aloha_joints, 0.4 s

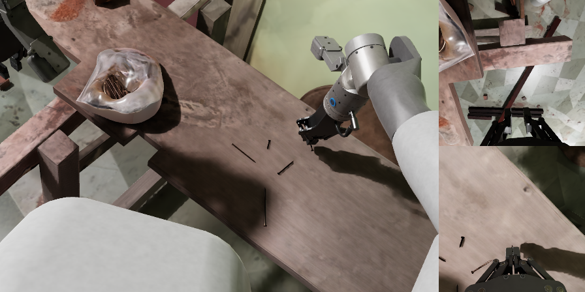R joints 97 16 -129 -45 115 66 8, 579 -195 23, 8 3 -100, 39 -92 0, 1. L joints -121 46 135 -78 -25 -4 -75, 480 326 111, 0 -1 -100, -90 43 0, 18. Camera -5 -7 876, 52 -3 -86, 24 -96 17
[-2.103, 0.800, 2.352, -1.365, -0.431, -0.062, -1.304, 0.24, 1.692, 0.285, -2.250, -0.780, 2.007, 1.154, 0.132, 0.02]

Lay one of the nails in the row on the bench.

[-2.103, 0.800, 2.352, -1.365, -0.431, -0.062, -1.304, 0.25, 1.696, 0.286, -2.248, -0.784, 2.007, 1.154, 0.130, 0.00]
